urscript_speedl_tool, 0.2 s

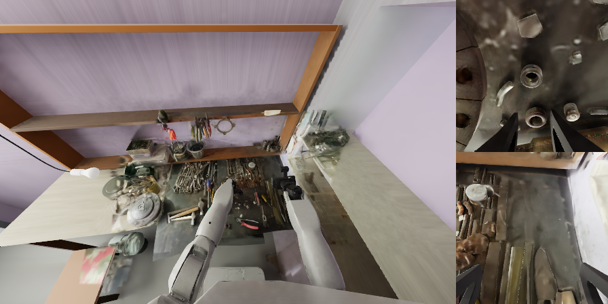R 344 725 446, 8 61 79, 99 -14 1, 89. L -2 908 375, -7 100 -2, 30 0 -96, 30. Base. Camera 924, 0 73 69, 100 0 0

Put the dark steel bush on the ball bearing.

speedl(in_tool([0.000, 0.000, 0.000, 0.00, 0.00, 0.00]), a=5) # right
rq_move(2) # right
speedl(in_tool([0.004, 0.005, 0.007, -0.02, 0.00, 0.01]), a=5) # left
rq_move(186) # left
set_base([0.000, 0.000, 0.00])
